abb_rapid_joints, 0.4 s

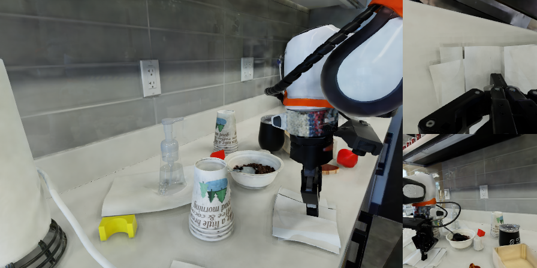R joints 10 -17 16 -172 12 147 -9, 254 114 16, -12 -3 -99, -40 92 2, 0. Camera 72 536 320, 75 -58 -31, -62 -79 -3
MoveAbsJ [10.1,-17.3,16.3,-171.7,12.1,147.5,-8.9], vmax, fine, tool0;
g_MoveTo 0.0;

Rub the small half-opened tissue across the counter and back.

MoveAbsJ [8.2,-16.4,16.2,-172.9,9.7,148.8,-9.5], vmax, fine, tool0;
